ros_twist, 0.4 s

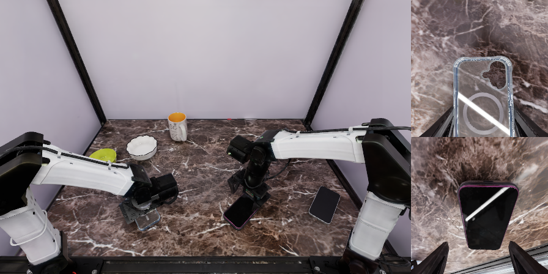R 201 -131 56, -7 15 -99, -72 -69 -5, 85. L 196 226 17, 37 29 -88, 58 -81 -2, 75. Camera -175 -1 654, 76 0 -65, 0 -100 0

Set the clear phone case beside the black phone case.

right_twist: {linear: {x: 0.003, y: -0.001, z: -0.004}, angular: {x: 0.00, y: 0.00, z: 0.01}}
right_gripper: {position: 0.045}
left_twist: {linear: {x: 0.000, y: 0.000, z: 0.000}, angular: {x: 0.00, y: 0.00, z: 0.00}}
left_gripper: {position: 0.063}
